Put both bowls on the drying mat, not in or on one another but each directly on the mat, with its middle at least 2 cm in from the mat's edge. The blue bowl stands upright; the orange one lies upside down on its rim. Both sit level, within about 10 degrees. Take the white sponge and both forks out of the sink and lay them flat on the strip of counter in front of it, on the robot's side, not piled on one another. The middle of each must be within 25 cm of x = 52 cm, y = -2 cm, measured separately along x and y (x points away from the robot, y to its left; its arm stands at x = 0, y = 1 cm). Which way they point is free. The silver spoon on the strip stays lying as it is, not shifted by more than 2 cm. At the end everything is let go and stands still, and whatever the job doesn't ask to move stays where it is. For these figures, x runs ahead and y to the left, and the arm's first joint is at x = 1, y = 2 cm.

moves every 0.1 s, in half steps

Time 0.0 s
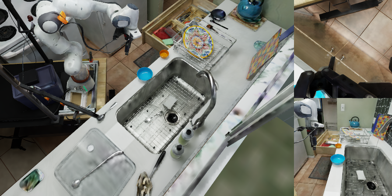C563 R465785490484597483513519597088e369681464

R507500496498496504460
R516500492495492507460
R540498479487480519460
R564494467480470529465
R592492454476460546475
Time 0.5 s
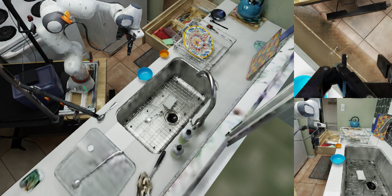C563 R469784487480595475502526596050e377681464

R615492448473454559485
R634496445474452569495
R643500446475454573500
R636502454479460572500
R624502462483466567500
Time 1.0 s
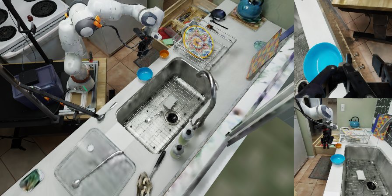C563 R488783475458576450461535585040e413689467

R596498477488476551500
R569494489491484536500
R544488500495492522500
R525482502497496513500
R515480503499498506500
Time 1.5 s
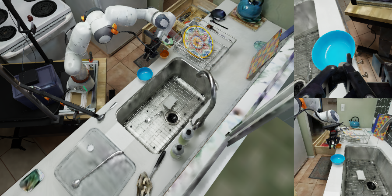C563 R498785473449565444449529581040e432702470

R508480501
R504484499
R503486497
R503492497
R503496497
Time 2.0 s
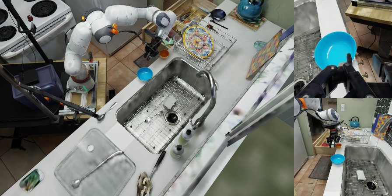C563 R499782473448565444448529580040e432703470

hold
hold
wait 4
R495506494
R491512489
R480530475
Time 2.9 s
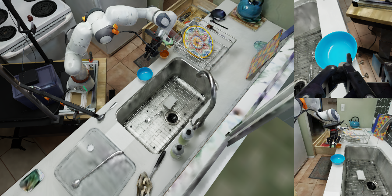C563 R499783472448564443448529580040e433703470

R468548462
R458568449
R449580439
R447572443
R446562448501500494500
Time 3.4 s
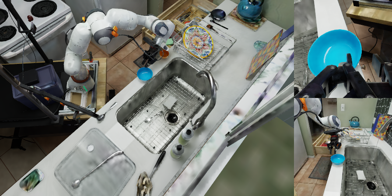C563 R494795465446562443447527580040e432702467

R455542462499500493500
R463530474499500490500
R472516482499502490500
R478510487499502490500
R483506488499502490500
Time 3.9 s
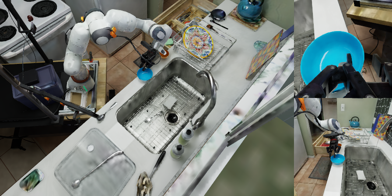C563 R491799461446561443446527580040e431701466

R485506492502502490500
R486506493502502490500
R486504493501502492500
R486504493501502492500
R485504494501502494500
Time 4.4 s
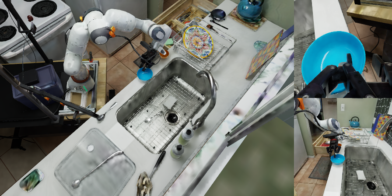C563 R491799461447563443447529580040e429699466

R486504496
R489504499
R491506502
R497504505
R499504506
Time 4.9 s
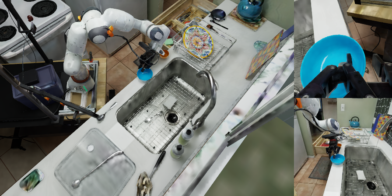C563 R489800460448563443448529580040e427698465

R502502506
R501502504
R503502503
R503502503
R503502503
R503502503
R503500503
R503500503
R504500502
R504500502
